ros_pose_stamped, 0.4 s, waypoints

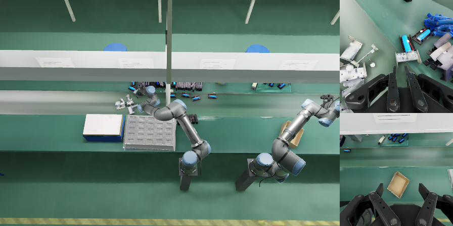R 307 -655 510, 46 1 -89, 0 -100 -1, 87. L 760 799 6, 37 51 -78, 81 -58 0, 22. Camera -759 472 2286, 50 0 -87, 1 -100 1
right_pose: {position: {x: 0.3069, y: -0.6546, z: 0.5097}, orientation: {x: -0.971, y: 0.002, z: -0.238, w: 0.007}}
right_gripper: {position: 0.0873}
left_pose: {position: {x: 0.7601, y: 0.7991, z: 0.0065}, orientation: {x: -0.839, y: -0.433, z: -0.295, w: 0.150}}
left_gripper: {position: 0.0224}

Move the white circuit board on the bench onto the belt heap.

right_pose: {position: {x: 0.3068, y: -0.6547, z: 0.5099}, orientation: {x: -0.971, y: 0.003, z: -0.239, w: 0.007}}
right_gripper: {position: 0.0874}
left_pose: {position: {x: 0.7646, y: 0.8132, z: 0.0012}, orientation: {x: -0.839, y: -0.432, z: -0.295, w: 0.150}}
left_gripper: {position: 0.0222}
